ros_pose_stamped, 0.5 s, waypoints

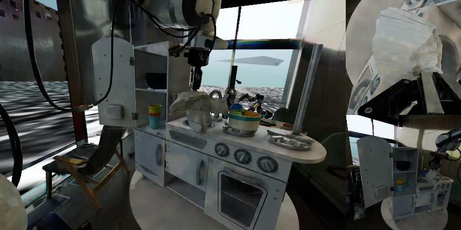R 557 -96 609, 24 15 -96, 87 41 28, 11. Camera 20 -301 660, 85 47 -24, 49 -87 3
pose: {position: {x: 0.5570, y: -0.0955, z: 0.6087}, orientation: {x: 0.529, y: 0.836, z: 0.130, w: 0.063}}
gripper: {position: 0.0106}

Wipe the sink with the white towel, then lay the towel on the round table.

pose: {position: {x: 0.5274, y: -0.0951, z: 0.6305}, orientation: {x: 0.567, y: 0.812, z: 0.115, w: 0.076}}
gripper: {position: 0.0000}
